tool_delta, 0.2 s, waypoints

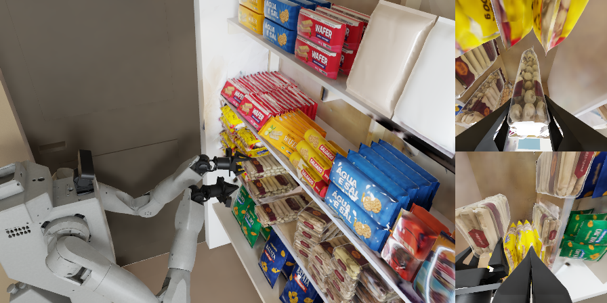R 39 1072 1280, 88 17 45, -16 98 -8, 0. L 97 978 1333, 100 4 4, 4 -100 2, 50. Camera 1185, 0 56 83, 100 0 0

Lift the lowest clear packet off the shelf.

R504509508499498500500 L500534497497501502493
